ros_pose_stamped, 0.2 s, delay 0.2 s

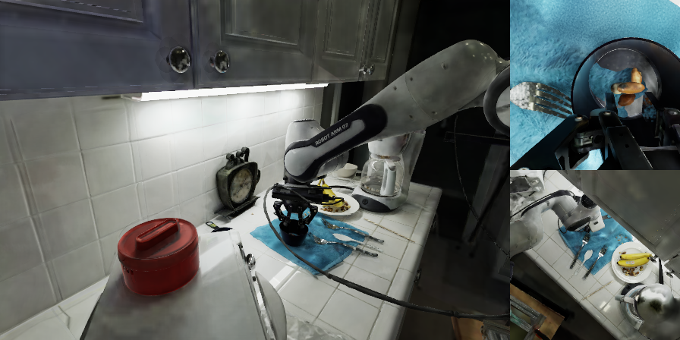R 611 -211 33, 0 0 -100, 97 23 0, 25. Camera 395 525 506, 41 -85 -34, -90 -44 2
pose: {position: {x: 0.6111, y: -0.2111, z: 0.0330}, orientation: {x: 0.621, y: 0.784, z: 0.001, w: 0.001}}
gripper: {position: 0.0253}

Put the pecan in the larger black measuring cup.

pose: {position: {x: 0.6113, y: -0.2111, z: 0.0605}, orientation: {x: 0.621, y: 0.784, z: 0.000, w: 0.001}}
gripper: {position: 0.0250}
